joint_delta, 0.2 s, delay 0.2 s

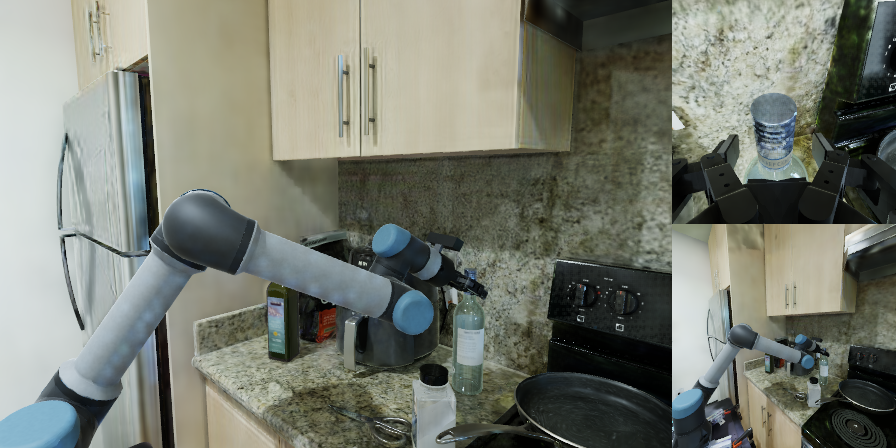R joints -196 -54 78 -173 -80 -6, 882 -72 254, 86 -6 -51, -8 -100 -1, 66. Camera 85 -724 544, 53 84 -13, 85 -53 -1

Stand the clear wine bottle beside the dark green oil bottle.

R501501497500499500496
